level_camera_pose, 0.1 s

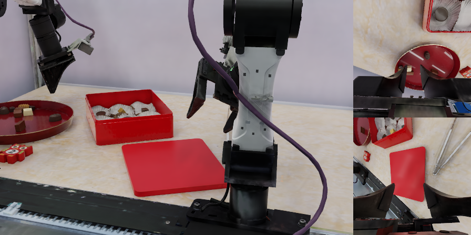R 70 322 940, -47 68 57, 88 44 19, 86. L -356 347 1294, 29 96 7, 30 -2 -95, 39. Camera 435, 0 32 95, 100 0 0
R517581485453568557588544519086 L411587574529596507530498405039

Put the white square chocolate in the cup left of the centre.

R517581485453568557588544520086 L403584575529595507527499404040
